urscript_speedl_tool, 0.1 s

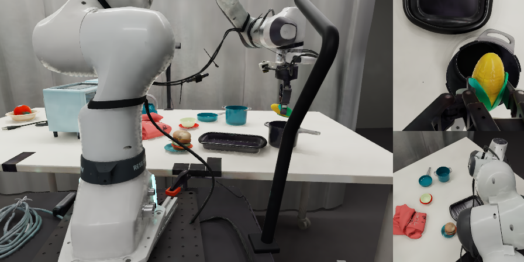R 322 198 962, -1 100 1, 20 -1 98, 35. Camera 338, 0 28 96, 100 0 0

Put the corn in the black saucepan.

speedl(in_tool([-0.015, 0.007, 0.023, 0.00, 0.02, 0.61]), a=5)
rq_move(255)
